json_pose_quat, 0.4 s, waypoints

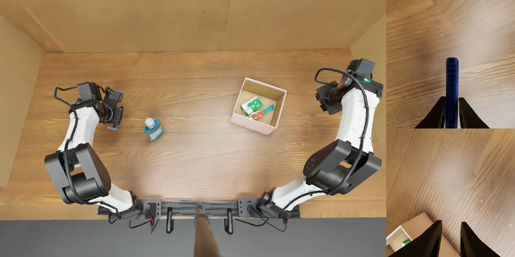R 378 -470 182, 30 -17 -94, -89 -41 -21, 22. L 372 337 86, 33 -9 -94, -27 -96 0, 11. Camera 32 23 908, 32 0 -95, -2 -100 0
{"right": {"position": [0.378, -0.470, 0.182], "rotation": [0.012, -0.821, 0.544, -0.173], "gripper": 0.022}, "left": {"position": [0.372, 0.337, 0.086], "rotation": [0.022, 0.976, -0.136, 0.171], "gripper": 0.011}}

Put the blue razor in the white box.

{"left": {"position": [0.424, 0.213, 0.211], "rotation": [-0.010, 0.927, -0.281, 0.249], "gripper": 0.000}}
